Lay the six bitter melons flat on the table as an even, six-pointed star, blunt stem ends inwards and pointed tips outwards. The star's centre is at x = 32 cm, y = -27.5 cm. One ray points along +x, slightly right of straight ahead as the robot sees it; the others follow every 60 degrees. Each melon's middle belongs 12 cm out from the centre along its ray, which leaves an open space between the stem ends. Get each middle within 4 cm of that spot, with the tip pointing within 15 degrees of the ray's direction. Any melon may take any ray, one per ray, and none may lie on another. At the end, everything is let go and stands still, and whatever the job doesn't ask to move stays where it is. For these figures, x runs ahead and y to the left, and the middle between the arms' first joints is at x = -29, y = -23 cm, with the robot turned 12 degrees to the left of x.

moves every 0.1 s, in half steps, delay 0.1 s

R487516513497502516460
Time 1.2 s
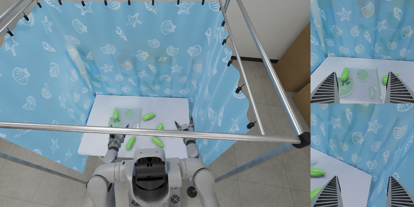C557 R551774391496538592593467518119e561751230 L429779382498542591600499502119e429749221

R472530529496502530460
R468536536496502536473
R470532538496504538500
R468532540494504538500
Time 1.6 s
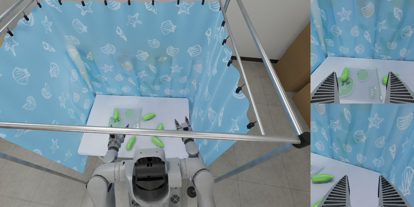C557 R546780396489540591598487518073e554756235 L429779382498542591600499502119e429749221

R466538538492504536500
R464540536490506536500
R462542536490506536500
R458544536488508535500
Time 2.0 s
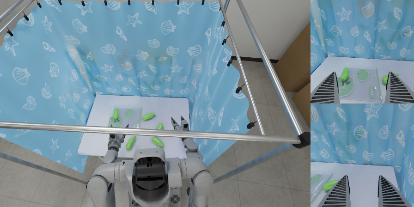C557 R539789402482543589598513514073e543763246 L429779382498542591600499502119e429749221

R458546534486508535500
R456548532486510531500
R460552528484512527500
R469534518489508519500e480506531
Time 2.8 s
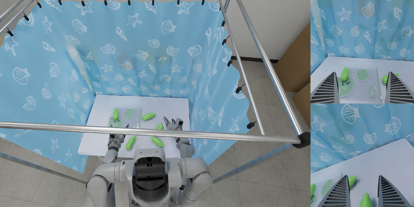C557 R524809411477553582588547494073e526766262 L429779382498542591600499502119e429749221

R464552502482516507500e473494517
R468544502484512505500e489500513
R476544497484512495500
R468550490482516491500
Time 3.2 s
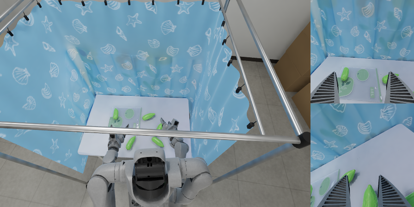C557 R517819410483562577586548481073e520764264 L429779382498542591600499502119e429749221

R474540491486514493500
R481536487487514489500e496498500
R485534483487514485500e504502498
R489532485489510485500
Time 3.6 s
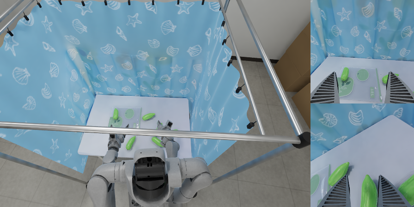C557 R511827407495571571586539467073e515762265 L429779382498542591600499502119e429749221

R494520492495508490500
R492514494494506492500e510508505
R495514490495506490500e520514505
R498512494497504490500
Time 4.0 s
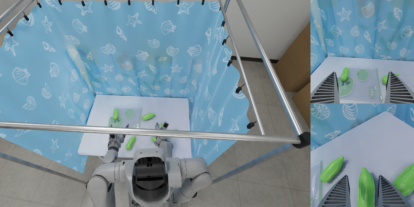C557 R509832404504575566587530461073e515762265 L429779382498542591600499502119e429749221

R498510494496504492500
R500506496496504494500
R496504498496504496500e508508508
R498504498498504494500e512508507
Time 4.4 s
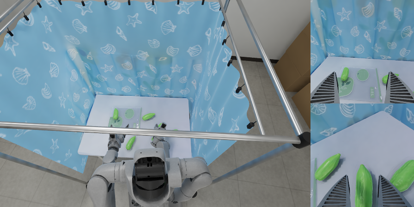C557 R508834402509576564587525458073e515762266 L429779382498542591600499502119e429749221

R500506498498502494500
R500506496498502494500
hold
hold
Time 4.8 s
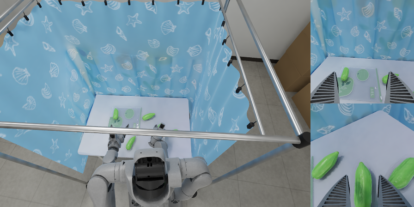C557 R508836401513577563587521456073e516763266 L429779382498542591600499502119e429749221

R504498502
R504498502
hold
hold
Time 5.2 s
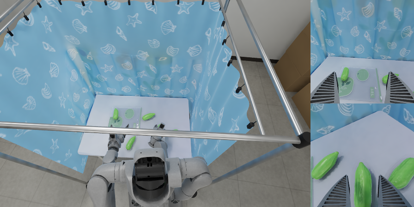C557 R508836401513577563587521456073e516763267 L429779382498542591600499502119e429749221

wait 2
R498518508
R497532512
R497534514
R497518510
R499514510
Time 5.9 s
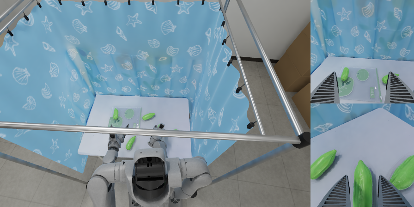C557 R507841403514577562587520456073e516764269 L429779382498542591600499502119e429749221

R499518510
R499518510e515512511
R500514508e517512511
R500512506
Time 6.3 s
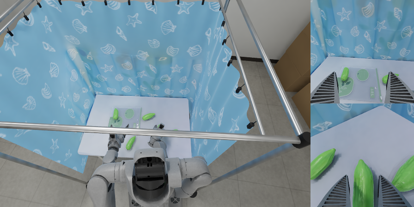C557 R507844404514577563587521456073e517765270 L429779382498542591600499502119e429749221

R498512504
R498512504
R498508504
R498506504500500502495
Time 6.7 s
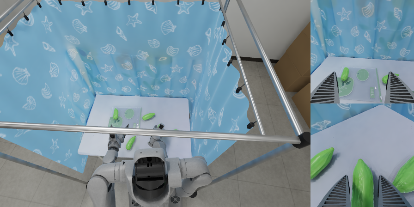C557 R507846405514577562587520456073e518765271 L429779382498542591600499502119e429749221

R498506504500500502495
R496504504500500502491e510506505
R496502504500500502491e510506503
R502500502500500500491
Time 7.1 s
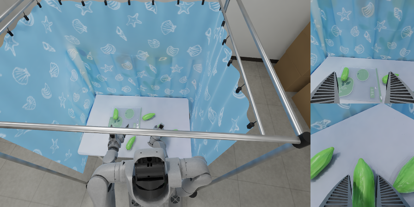C557 R507847405514577562587520455061e519766272 L429779382498542591600499502119e429749221

R500502500500500502491
R498502498500500502491
R500502500500500500491
R500500500500500500491
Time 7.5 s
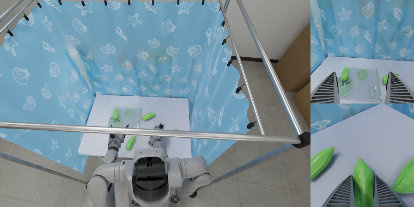C557 R507847405514577562587521455049e519766272 L429779382498542591600499502119e429749221

R500500500500498500495
R500500500500498500495
R498502500500500500495
R498502500500500500505
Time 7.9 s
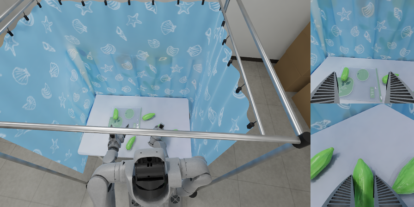C557 R507847405514577562587520456048e520766272 L429779382498542591600499502119e429749221

hold
hold
R505462516502498498500
R512424533504496494500
R525438555507496490500
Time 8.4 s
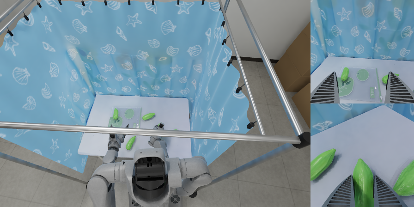C557 R508843407514576563588520457048e520766274 L429779382498542591600499502119e429749221

R528474566507494488500
R531490560505496488500
R529492564505494490500e503506550
R530494570502492492500
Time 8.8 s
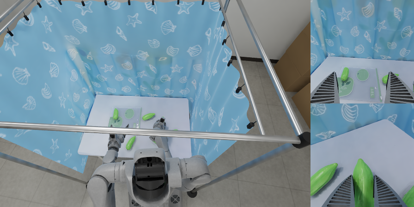C557 R513838418517573566591515461048e521768281 L429779382498542591600499502119e429749221

R525492563502494494500
R522490565502492494500
R526494570500492494500
R527494564500494494500
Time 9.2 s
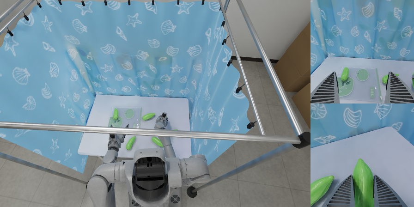C557 R518838430516572567593511466048e523769292 L429779382498542591600499502119e429749221

R523492563500492498500
R526494570498490498500
R527492564498492498500
R524490565496492500500
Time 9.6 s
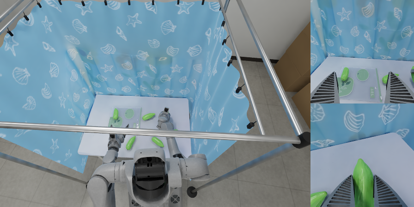C557 R523838442514573567595508471048e527768305 L429779382498542591600499502119e429749221

R528492570494490502500
R526488566496490500500
R526492566496490502500
R527500564494490504500
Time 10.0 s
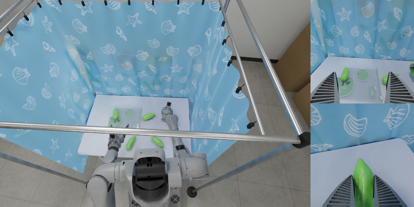C557 R527838454509576564597508477048e531765319 L429779382498542591600499502119e429749221

R531496560494492502500
R520492541
R511504525500498502500
R505520514
